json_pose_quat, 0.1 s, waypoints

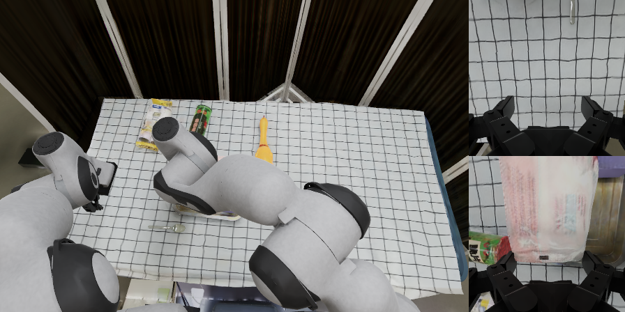R 496 207 119, 15 -3 -99, -99 7 -16, 82. L 377 464 150, 0 0 -100, -100 8 0, 85. Camera 50 30 1077, 46 2 -89, 4 -100 -1
{"right": {"position": [0.496, 0.207, 0.119], "rotation": [0.045, -0.679, 0.730, -0.065], "gripper": 0.082}, "left": {"position": [0.377, 0.464, 0.150], "rotation": [0.001, 0.678, -0.735, 0.001], "gripper": 0.085}}

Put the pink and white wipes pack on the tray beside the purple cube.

{"right": {"position": [0.499, 0.220, 0.097], "rotation": [0.034, -0.666, 0.742, -0.073], "gripper": 0.070}, "left": {"position": [0.376, 0.465, 0.150], "rotation": [0.002, 0.678, -0.735, 0.000]}}
